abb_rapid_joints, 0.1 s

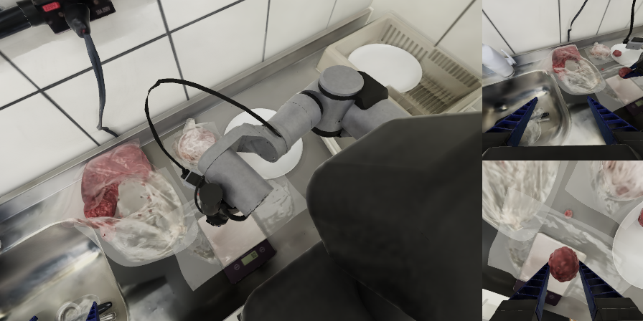R joints -91 -23 67 -107 -75 94 -14, 284 60 66, 18 8 -98, 44 -90 1, 53. L joints 64 50 69 -129 126 53 136, 247 419 208, 77 -31 -56, -37 -93 1, 103. Camera 111 129 750, 35 -24 -91, -56 -83 0
T_ROB_R: MoveAbsJ [-91.1,-23.3,66.6,-107.3,-74.6,93.7,-13.6], vmax, fine, tool0;
T_ROB_R: g_MoveTo 53.1;
T_ROB_L: MoveAbsJ [64.3,49.6,69.4,-128.8,126.4,53.0,136.4], vmax, fine, tool0;
T_ROB_L: g_MoveTo 103.4;

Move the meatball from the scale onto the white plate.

T_ROB_R: MoveAbsJ [-92.9,-31.6,63.9,-111.2,-79.6,95.0,-8.7], vmax, fine, tool0;
T_ROB_R: g_MoveTo 51.0;
